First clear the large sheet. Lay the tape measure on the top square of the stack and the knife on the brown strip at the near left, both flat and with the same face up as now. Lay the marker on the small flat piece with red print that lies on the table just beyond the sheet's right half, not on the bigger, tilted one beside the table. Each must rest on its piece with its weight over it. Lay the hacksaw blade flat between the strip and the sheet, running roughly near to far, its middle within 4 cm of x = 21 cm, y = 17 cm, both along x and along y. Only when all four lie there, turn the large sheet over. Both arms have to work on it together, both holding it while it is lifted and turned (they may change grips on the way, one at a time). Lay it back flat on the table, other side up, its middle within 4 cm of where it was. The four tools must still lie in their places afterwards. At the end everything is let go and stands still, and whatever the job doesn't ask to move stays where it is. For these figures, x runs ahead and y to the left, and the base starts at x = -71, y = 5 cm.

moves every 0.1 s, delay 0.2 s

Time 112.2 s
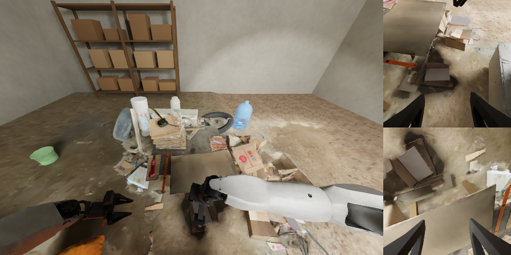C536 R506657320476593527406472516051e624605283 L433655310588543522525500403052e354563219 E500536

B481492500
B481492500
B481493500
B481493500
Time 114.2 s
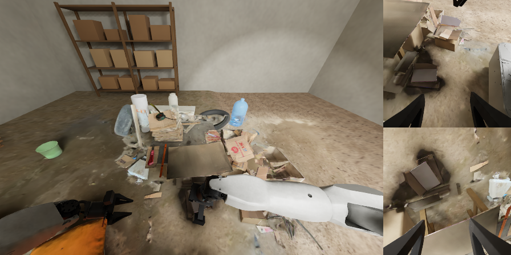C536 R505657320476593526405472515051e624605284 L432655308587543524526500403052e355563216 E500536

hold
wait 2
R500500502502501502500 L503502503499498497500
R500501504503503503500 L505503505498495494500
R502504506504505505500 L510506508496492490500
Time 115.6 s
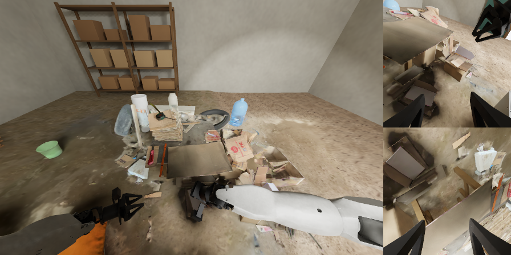C536 R506662329463580548418448524051e631612276 L442662319587516547550474417052e359577224 E500536

R506510513507509509500 L517511511494488485500
R506511512507509509500 L517511511494488485500
R506511512507509509500 L518511512494488485500
R506512511507509508500 L519510512494488485500
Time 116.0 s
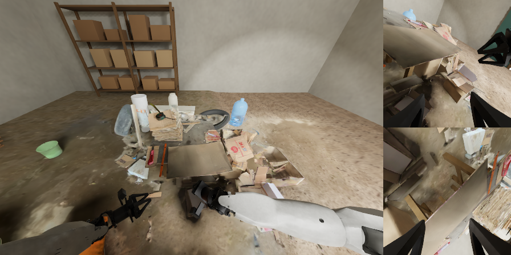C536 R507664335459568561430434526051e633617270 L448664324579503561556457429052e362585228 E500536

R506512512507509508500 L518510512494488485500e513531503
R505512511507509509500 L518509513494488484500e515533500
R505512511507509509500 L517512512493486483500e516535500
R503513509506508509500 L519518507492487483500
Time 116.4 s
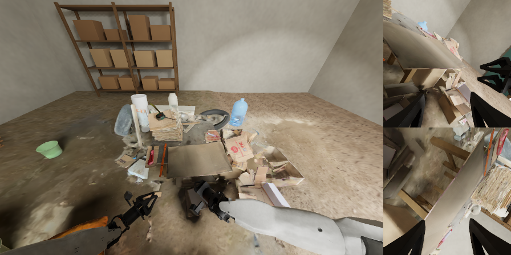C536 R510667340460555573442423526051e633622264 L454667330567493574557441443052e366595231 E500536

R503513509506508509500e489524476 L521516506493489484500
R504513509506509509500e487526473 L520511510494488485500
R504516507507509510500 L517507514495487485500
R503519504506508510500 L518508513495488485500e525539488
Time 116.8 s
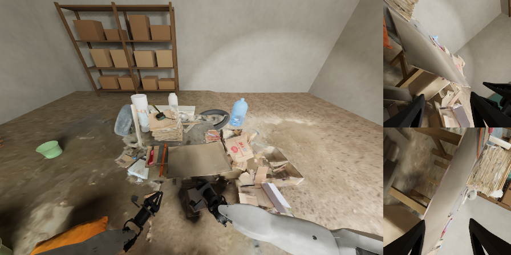C536 R512669347462541583456413523051e630629257 L459673334550488586551424460052e373607231 E500536

R503519504505508509500 L518510511494488484500e529543482
R505516506506509509500e477527470 L518516509492487483500e533546479
R504514508507509510500e472529467 L520521508490485481500e538548479
R503516506507509511500e469529466 L525520507491486481500e543547481
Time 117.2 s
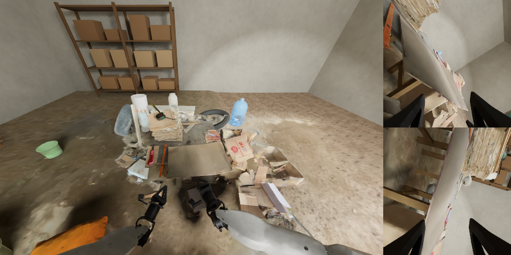C536 R513673350467526591471406517051e624638248 L463672341533484593542414470052e381619230 E500536

R502523501505509510500 L524517507492487482500
R500524499504508509500 L521513508493487483500
R501517503504507509500 L516511509494488486500e543534483
R502511504503505506500e472516478 L511505508497492491500e537528480
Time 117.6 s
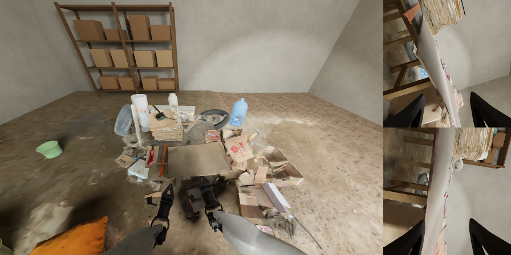C536 R516677354477511597486401508051e613647238 L471678345511489599523404487052e395635223 E500536

R501509502502504504500e476513480 L511509502497494492500
R499507501502503504500 L514513499496495492500
R496510497501502504500 L509509502496495493500e531518484
R499509499501502503500 L506503506498495494500e533518483
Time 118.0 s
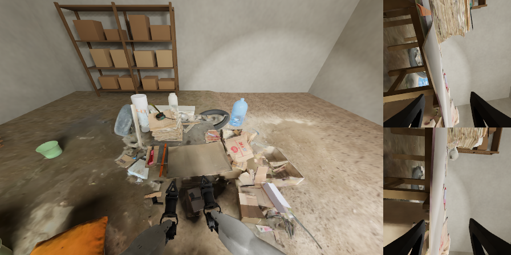C536 R518679357484503599494400502051e604652231 L474680349498493600512401493052e408644219 E500536

R501505501501502502500e485506489 L506503502499496495500
R501504502501501502500e485506488 L511509498497497494500
R499505500501501503500 L508507501497496494500e530513486
R496507497 L506504503498497495500e533513484
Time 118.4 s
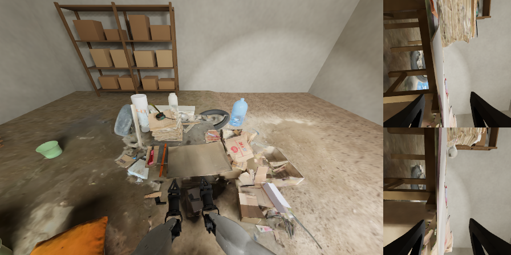C536 R518681358487500599498400500051e599654228 L475681351491496600505400496052e418650215 E500536

R497505498 L507503500499498497500
R499502499e495502497 L508505496
L501503498
hold
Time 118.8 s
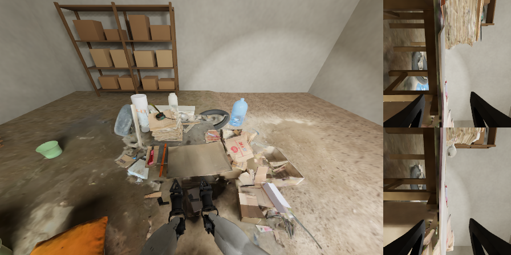C536 R518682357487499599500400499051e596655226 L477682352487499599500400499052e426653211 E500536

R498502499
hold
hold
hold
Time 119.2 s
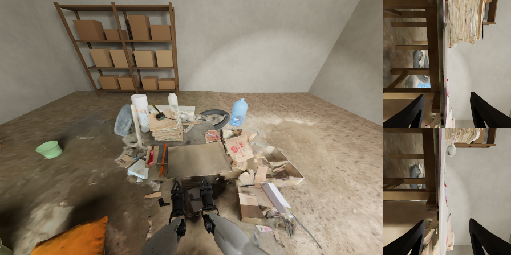C536 R518682357487499599500400499051e596656225 L478683352488499599500400499052e427653211 E500536

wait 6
R500499505500501500500 L500500505
R499500511 L500500510
R498499522500501500494 L499499522500501500493e521507505
R498497529501501501494 L499496530500501499493e526508508
R500492527e485501515 L502496523500500498495
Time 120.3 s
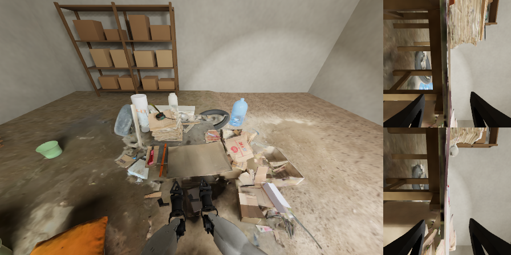C536 R517684358488501599500400501050e594656226 L477685353488500599501400500051e427654211 E500536

R499493523501501500494 L509501516499501498493
R498497517500500500494 L504500516500501499493e514503509
R497501514 L501500516e515503508
R498498513 L503496514
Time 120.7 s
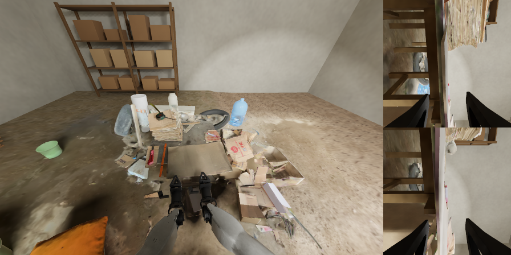C536 R518682368489499599501400499041e589656231 L475684362488500599501400500040e433656214 E500536

R499496513 L504497512
R499495510 L504497510
R500496509 L503498509
R500498509 L503498509
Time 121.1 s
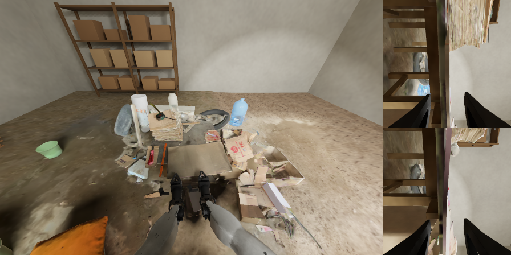C536 R516684371488500599500400500039e587656234 L475684366488500599500400500038e437656217 E500536

R500498510e492500505 L503497510
R500497509 L503497508
R499496506501501500461 L503497505500501499462
R499498502501501500461 L503498503500501500462
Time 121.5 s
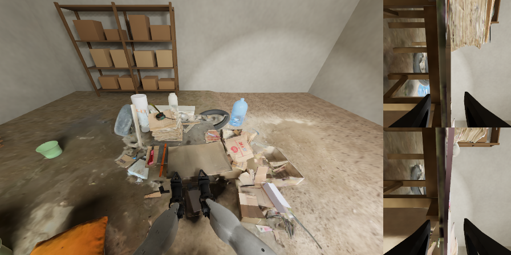C536 R517684374488500599501400500039e586656236 L475684369488500599501400500038e437656219 E500536

R500498501501500500476 L502498502500501500476
R500497501 L502498502e505501499
R501497501 L502498502e506501499
R500497501 L502499501
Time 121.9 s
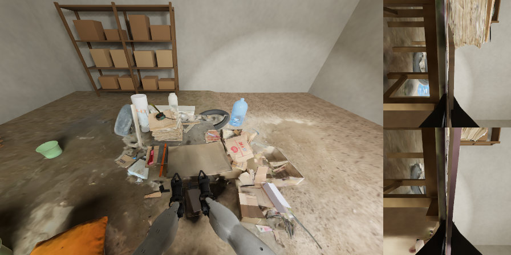C536 R517684375489501599501400501003e584656236 L476684370489500599501400500003e438656220 E500536

R499498501
R500498501
R500498500
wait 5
R496498500 L496498500
R493496500 L493496499
R489487499 L489486499
R486478498 L487477499
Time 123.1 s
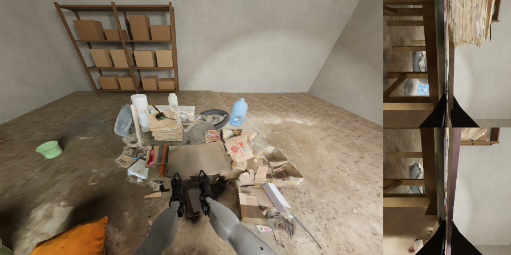C536 R517684375489500599500400500003e585656236 L476683370490500599500400500003e438657220 E500536

R486470498499500506498 L488460499500500506497
R489466498498500512498 L491449498500500512497
R490464498499500515498 L491441500500500516497e471490503
R490463499499500516498 L493441501499501516497e475490505
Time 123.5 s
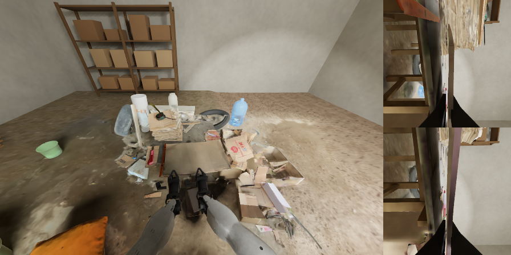C536 R512675375489501599505400502003e584656237 L471673370488501599505400502003e432655219 E500536

R489466498499500516498 L497443499499501516497
R489467497498500517498 L497444499499501516497
R489467497498500517498 L499443500499501517497e477488514
R488465498498500518498 L499440501499501518497e484490514
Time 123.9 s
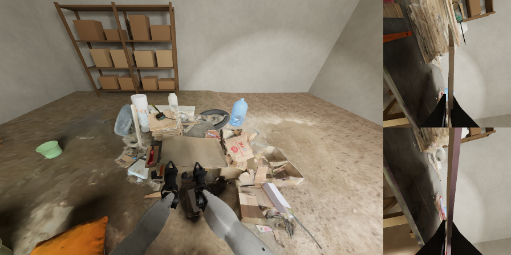C536 R509662375489501599526404504003e580657235 L469651370488501599526404504003e422651221 E500536

R488464498499500518498 L503440501499501518497
R490466498498500518498 L505441502499501518497
R490465498498500519498 L506443502499501518497
R490466498498500519498 L508443501499501519497e494490526
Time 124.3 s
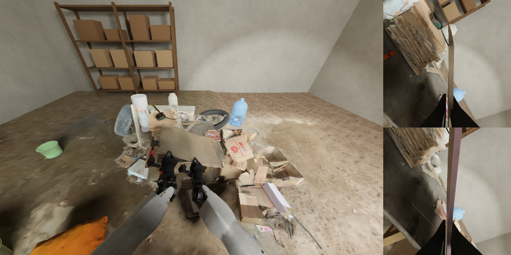C536 R505649374489501599549413506003e573658232 L469629370488501599549413507003e414647228 E500536

R489468498498500520498 L511446502499501520497e502494525
R490469498499500519498 L514449502498501519497
R492472498498500519498 L515454502498501519497
R493472498498500520498 L517455502498501519497e518500526
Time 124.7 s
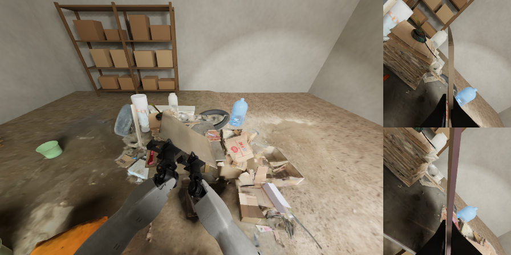C536 R501637374489501599570429509003e564658230 L472607370488500599570429509003e411643239 E500536

R491474498499499520498e483498499 L518459503499501519497e527506522
R492478498498500519498e488498502 L520463502498500519497
R497481499498500519498 L523470503497500518497
R497479500499500518498 L525472503498501518497e541508519
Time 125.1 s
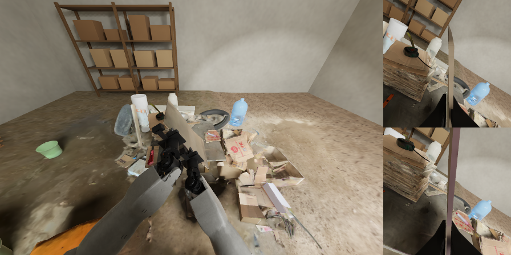C536 R498628373489502599587451511003e554657228 L478591371488500599587451510003e417642248 E500536

R496487500500500512498e498499504 L516484501499501511497e525504512
R496491499499500511498e504500506 L516489501498501510497
R498495500499498512498 L516489502498500512497
R500493501499499511498 L517490502498500511497
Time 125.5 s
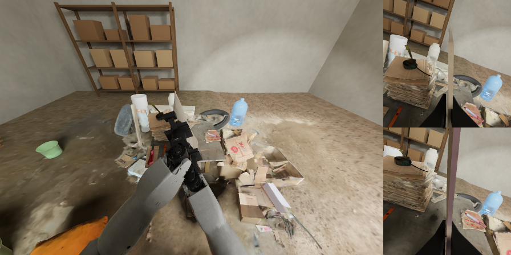C536 R497621373490501599595471510003e550656228 L485582372489500599595471511003e430645255 E500536

R499492500500500510498e501499503 L516491502499500510497
R498496499499500509498e508500506 L514496502499500509497e522505503
R500497501500499508498 L513498502499500508497e524507499
R502496501500500506498 L513498501499501505497
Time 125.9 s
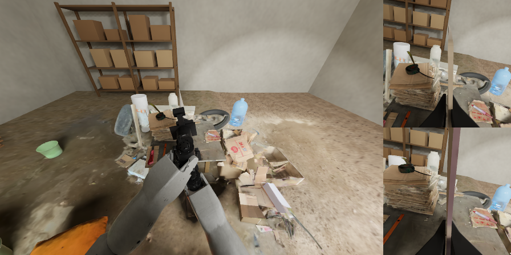C536 R496620373489502599598486511003e550656229 L490578372488500599598486512003e436645258 E500536

R500500500499500505498e509501505 L508500500499501504497
R498500499499499505498e513501508 L507501501499501505497e519506496
R499498500500498505498 L507500501499500505497e525508494
R501497501500499504498 L510499500499500504497
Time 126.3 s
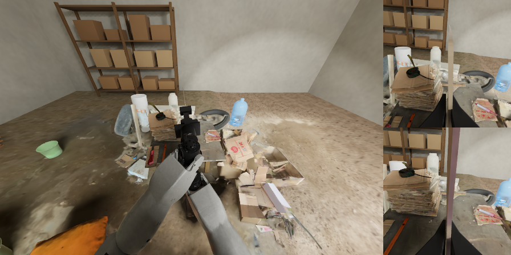C536 R496619373490502599599495510003e551656230 L494577373489500599599495511003e443647259 E500536

R500500500500500504498 L508503500499500504497
Re509500506 L504503500e512504495
Re511500507 L502503500e512504494
L501502500
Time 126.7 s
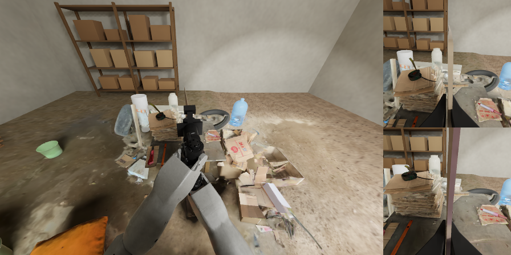C536 R496618373489501599599500511003e554656231 L496577373489500599599500511003e448648258 E500536

R501501501 L502502500
hold
hold
hold
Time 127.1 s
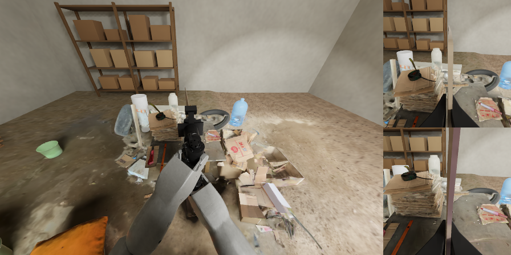C536 R496619373489501599599500511003e556657233 L497577373488500599599500512003e451649257 E500536

hold
L500500500500500500540
L500500500500500500540
L500500500500500500533
L500500500500500500513
hold
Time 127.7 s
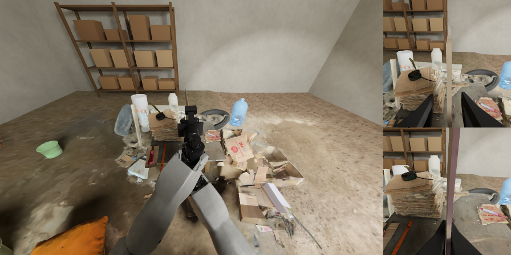C536 R496619373489501599599500511003e556657233 L496577373488500599599500512036e451649257 E500536

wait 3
L501499493
L501499486
L502501473e520513473
L502504465e525517463
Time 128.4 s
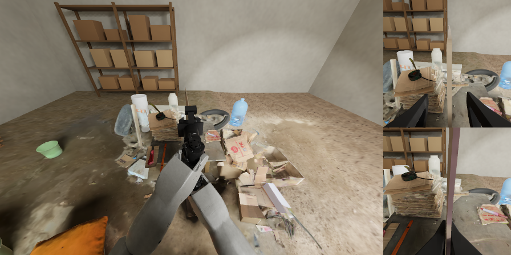C536 R496619373489501599599500511003e556657233 L496577372488500599599500512043e452650255 E500536

L505508466
L489509477
L472509486e491508472
L462509489e487507471
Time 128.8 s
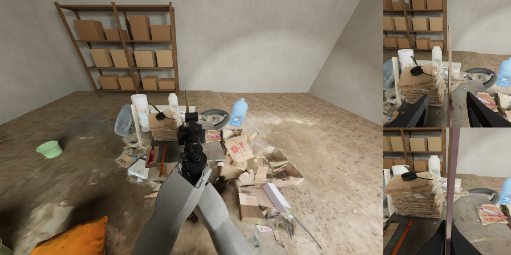C536 R496619373489501599599500511003e556657233 L498578360489500599599500511043e457654245 E500536

L463514490
L469516492
L463514494
L474509496
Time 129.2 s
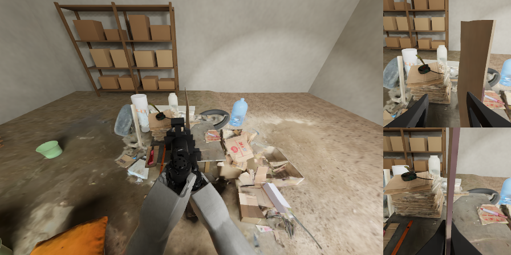C536 R496619373489501599599500511003e556657233 L485580357489500599599500511043e452656236 E500536

L482516496
L481523497
L474531496
L478536497
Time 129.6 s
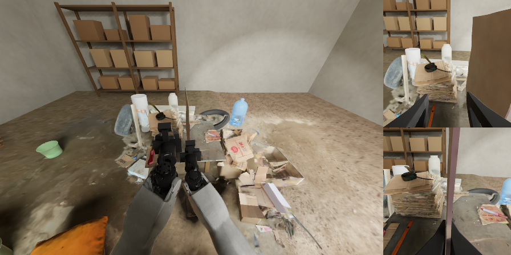C536 R496619373489501599599500511003e556657233 L475585355489499599599500511043e443656229 E500536

L489540498
L493542498
L496528498
L498528499
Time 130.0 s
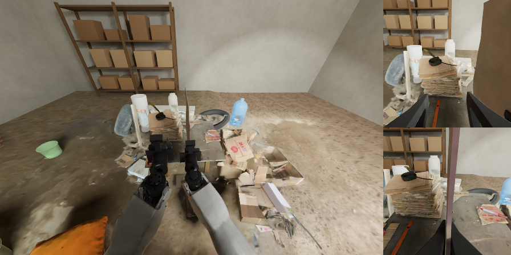C536 R496619373489501599599500511003e556657233 L467597355488499599599500512043e435656218 E500536

L499531500
L500538499
L501532498
L501530498
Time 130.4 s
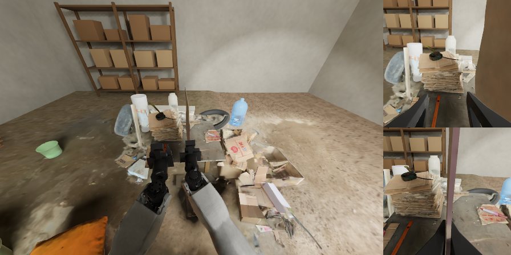C536 R496619373489501599599500511003e556657233 L466607355488498599599499512043e433656211 E500536

L500530499
L500538500
L500531499
L501529499e505500488
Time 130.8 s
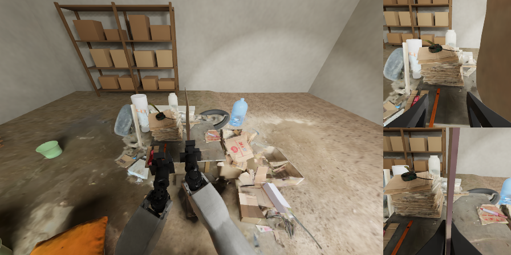C536 R496619373489501599599500511003e556657233 L466619355488499599599500512043e433655206 E500536

L501530499e506501488
L500539499
L500530498
L503528498
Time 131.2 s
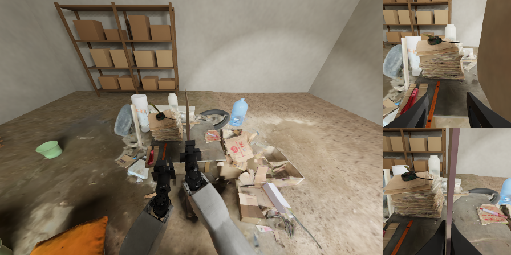C536 R496619373489501599599500511003e556657233 L466631355488499599599500512043e433655202 E500536

L506529500
L508539500
L505527500
L513521500
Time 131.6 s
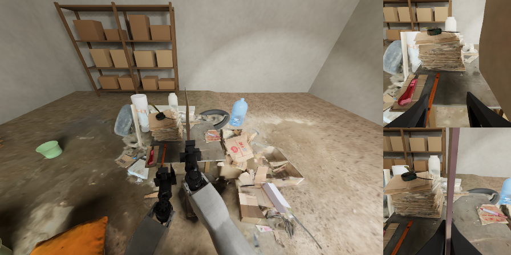C536 R496619373489501599599500511003e556657233 L467643355488499599599500512043e434655200 E500536

L522520502
L530526503
L533519505
L534509506
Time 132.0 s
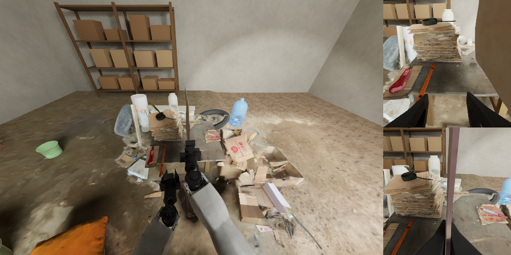C536 R496619373489501599599500511003e556657233 L473654354489501599599501511043e438656200 E500536

L537504506
L524500505e522504506
L523501508e523503508
L528503511
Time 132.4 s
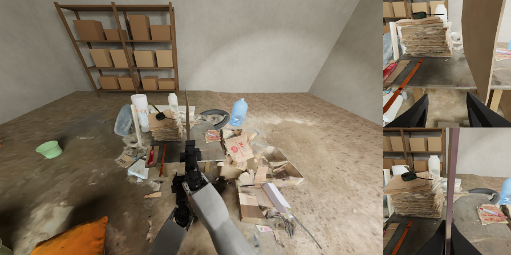C536 R496619373489501599599500511003e556657233 L486659356489501599599501511043e447658203 E500536

L533504514
L525498510
L508496515501500499494
L499497520500500500494
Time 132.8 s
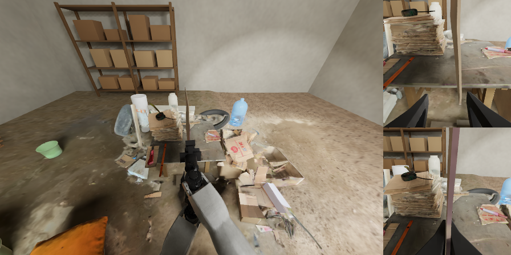C536 R496619373489501599599500511003e556657233 L497661359489502599599501511043e455659207 E500536

L496498524
L498496521
L501497515
L501499511
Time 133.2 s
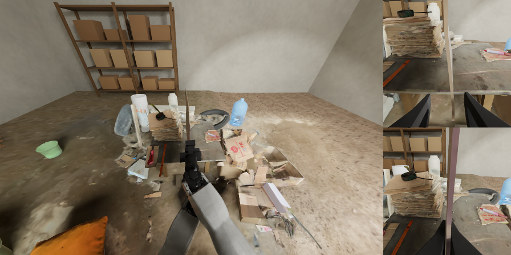C536 R496619373489501599599500511003e556657233 L497661366489501599599501511038e457660212 E500536

L499499510
L499498509
L499498509
L499498509
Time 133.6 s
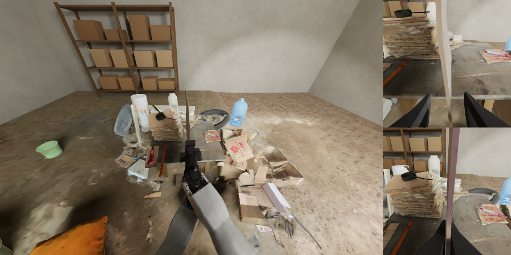C536 R496619373489501599599500511003e556657233 L498661369489501599599501511038e458659216 E500536

L499498509
L499498506501500499462
L500498504501500499462
L501499501500500499477
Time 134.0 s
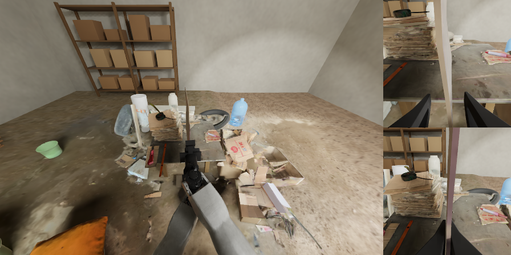C536 R496619373489501599599500511003e556657233 L497661372489501599599501511031e459659218 E500536

hold
L501498501
hold
hold
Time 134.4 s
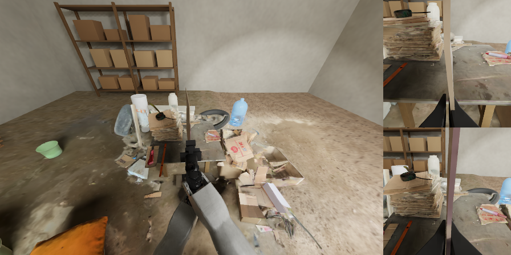C536 R497619373489501599599500511003e556657233 L497661373489501599599500511003e459659219 E500536

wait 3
R499500500499499503498 L495500500500500504497
R499500500499499506498 L490500499499500507497
R500501500499500513498 L482501498499500513497
R499501499499500517498e498500497 L475501497499500517497
R499506499498500519497e502501498 L471503497498500519497
R499509499497499518498 L473503497498500519497
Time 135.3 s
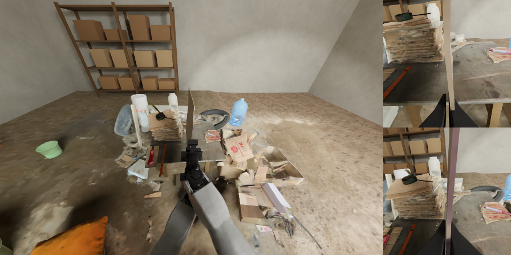C536 R497618374489500599599512511003e554656232 L493660373489501599599512511003e455659219 E500536

R502512499497500518498 L475504497498500519497
R502512499498500519498e498501493 L476503497498500519497
R502516499498500520498e505502495 L477504497498500520497
R502519500498499519497 L478505497498500520497
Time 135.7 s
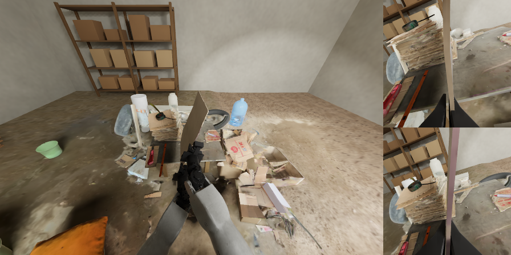C536 R498622374489501599592537510003e553657229 L483661372488501599592537510003e443658219 E500536

R505521500498500518498 L482505498499501519497
R505521499498501519498e503501493 L483505498499501519497
R505524500497501519498e509502496 L485507498498501520497
R505527500497499519498 L486508498498501519497
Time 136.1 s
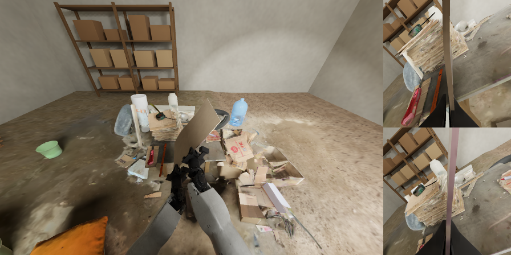C536 R500629374489500599579561509003e553657226 L475662371488501599579560509003e433655220 E500536

R507528501498499518498 L489506500498501519497
R507526501499501519498e504501494 L490505500499501519497
R507531500498501519498e508501496 L493509499498501519497
R506533500498499519498 L495510499498501519497
